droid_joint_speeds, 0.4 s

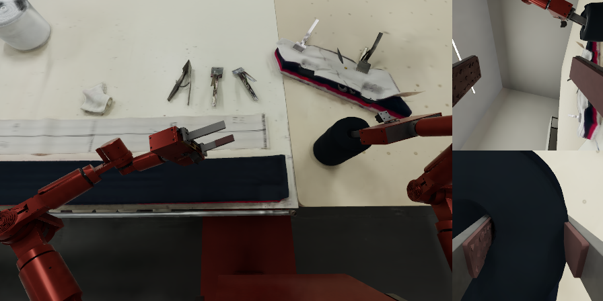R joints 162 -77 -99 -86 28 135 1, 485 -310 137, 33 9 -94, 27 -96 0, 45. L joints 15 41 5 -96 144 40 -137, 423 140 267, 26 -93 27, 0 -28 -96, 80. Camera 234 136 716, 30 0 -95, 1 -100 0

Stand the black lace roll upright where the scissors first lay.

[-0.02, 0.00, 0.00, -0.01, 0.00, -0.01, 0.00, 0.93, 0.00, 0.00, 0.00, 0.00, 0.00, 0.00, 0.00, 0.16]
